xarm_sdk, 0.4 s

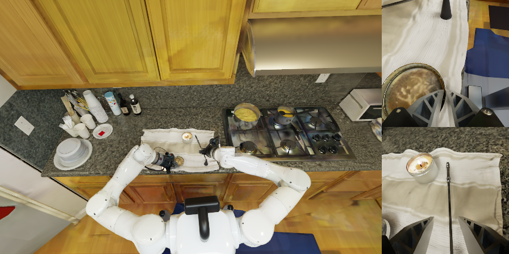R 506 -72 113, 63 29 -72, 16 -96 -25, 30. L 429 115 43, 8 -64 -77, -99 -12 0, 2. Camera -109 32 1116, 63 -2 -78, -6 -100 -2
right.set_servo_cartesian([506.3, -72.0, 112.7, -161.1, -40.5, -2.8])
right.set_gripper_position(325)
left.set_servo_cartesian([429.4, 115.0, 42.9, 179.9, -40.0, -83.1])
left.set_gripper_position(24)

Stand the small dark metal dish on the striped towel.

right.set_gripper_position(330)
left.set_servo_cartesian([433.6, 119.8, 54.8, 180.1, -40.1, -83.0])
left.set_gripper_position(0)
